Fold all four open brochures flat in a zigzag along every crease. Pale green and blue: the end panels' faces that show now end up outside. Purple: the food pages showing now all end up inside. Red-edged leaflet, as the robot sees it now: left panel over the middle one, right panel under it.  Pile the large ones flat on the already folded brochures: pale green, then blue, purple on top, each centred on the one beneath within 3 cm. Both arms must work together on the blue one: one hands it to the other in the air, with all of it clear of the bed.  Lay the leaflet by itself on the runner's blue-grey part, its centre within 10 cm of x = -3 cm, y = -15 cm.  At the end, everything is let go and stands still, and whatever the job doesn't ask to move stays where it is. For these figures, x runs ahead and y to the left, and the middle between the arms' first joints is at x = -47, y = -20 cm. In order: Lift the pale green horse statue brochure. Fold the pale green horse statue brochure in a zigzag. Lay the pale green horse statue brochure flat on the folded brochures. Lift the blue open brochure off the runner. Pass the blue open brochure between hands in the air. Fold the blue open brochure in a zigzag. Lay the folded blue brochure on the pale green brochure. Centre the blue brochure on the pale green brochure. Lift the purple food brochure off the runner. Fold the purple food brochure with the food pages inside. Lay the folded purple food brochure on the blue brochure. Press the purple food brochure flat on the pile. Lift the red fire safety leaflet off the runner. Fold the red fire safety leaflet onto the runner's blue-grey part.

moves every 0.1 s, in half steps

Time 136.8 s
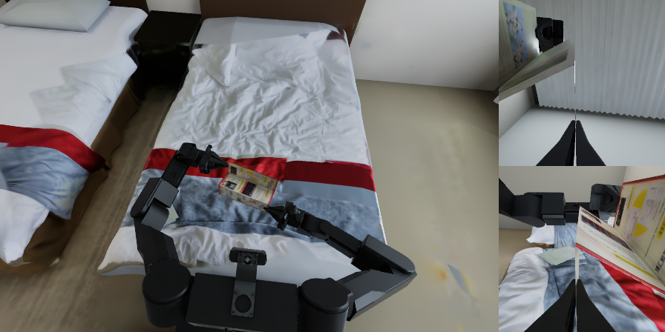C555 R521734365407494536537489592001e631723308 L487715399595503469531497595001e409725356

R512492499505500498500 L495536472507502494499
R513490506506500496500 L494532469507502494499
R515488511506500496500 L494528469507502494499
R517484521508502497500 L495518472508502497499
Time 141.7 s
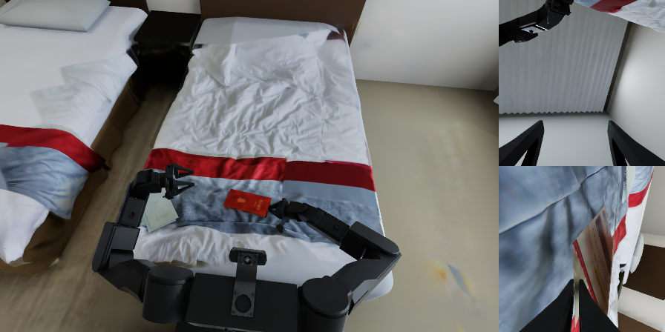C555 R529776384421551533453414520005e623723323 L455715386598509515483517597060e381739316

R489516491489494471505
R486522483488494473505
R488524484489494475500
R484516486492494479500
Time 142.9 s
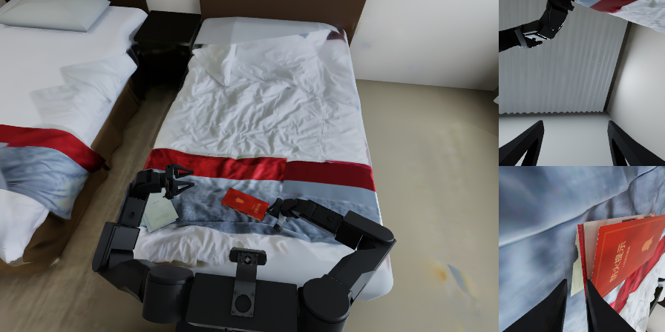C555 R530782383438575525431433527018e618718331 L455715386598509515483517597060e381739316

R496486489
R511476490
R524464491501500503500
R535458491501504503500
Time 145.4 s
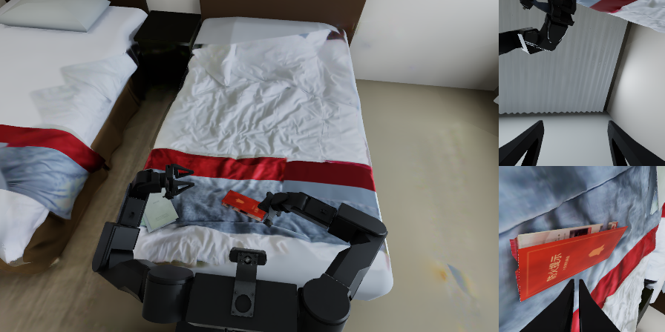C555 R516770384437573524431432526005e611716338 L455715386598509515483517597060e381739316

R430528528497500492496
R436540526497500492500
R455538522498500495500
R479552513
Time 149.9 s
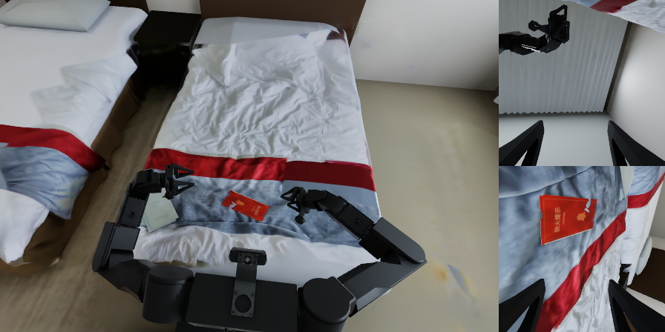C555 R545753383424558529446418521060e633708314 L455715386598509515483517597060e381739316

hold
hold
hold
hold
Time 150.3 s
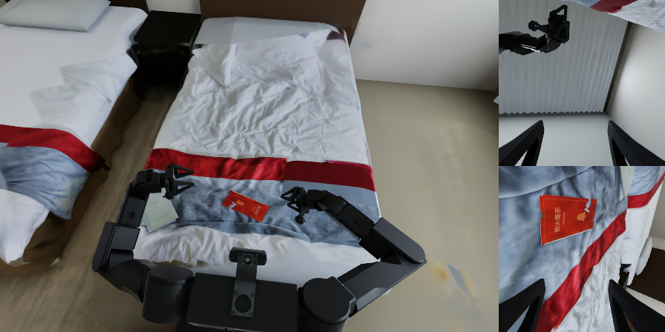C555 R545753383424558529446418521060e633708314 L455715386598509515483517597060e381739316

hold
hold
hold
hold
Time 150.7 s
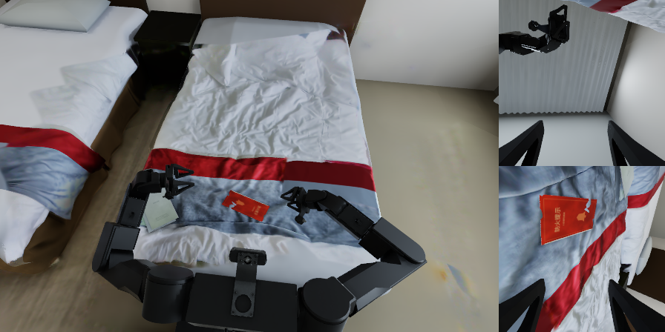C555 R545753383424558529446418521060e633708314 L455715386598509515483517597060e381739316

done
